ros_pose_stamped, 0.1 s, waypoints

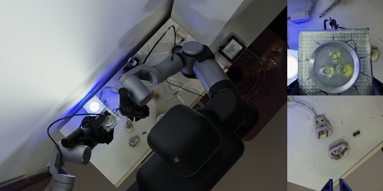R 224 18 169, -17 24 -96, -82 -58 0, 9. L 306 117 168, 4 -54 -84, -100 -7 -1, 82. Camera 156 30 1469, 9 -9 -99, -73 -68 0
right_pose: {position: {x: 0.2239, y: 0.0181, z: 0.1686}, orientation: {x: -0.878, y: 0.455, z: 0.130, w: 0.068}}
right_gripper: {position: 0.0094}
left_pose: {position: {x: 0.3057, y: 0.1169, z: 0.1683}, orientation: {x: 0.701, y: -0.655, z: 0.209, w: 0.190}}
left_gripper: {position: 0.0815}

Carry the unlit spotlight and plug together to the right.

right_pose: {position: {x: 0.2274, y: 0.0276, z: 0.1434}, orientation: {x: -0.876, y: 0.460, z: 0.132, w: 0.068}}
right_gripper: {position: 0.0604}
left_pose: {position: {x: 0.3060, y: 0.1241, z: 0.1265}, orientation: {x: 0.703, y: -0.652, z: 0.211, w: 0.190}}
left_gripper: {position: 0.0408}
